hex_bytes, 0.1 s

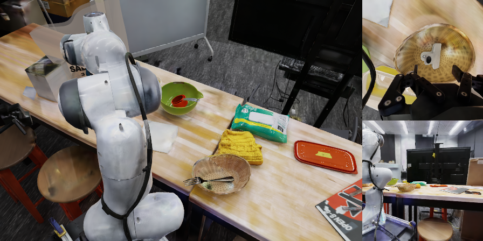R -297 719 866, 0 100 0, -99 0 -12, 80. Camera 828, 1 72 69, 100 -2 0

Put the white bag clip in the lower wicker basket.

done
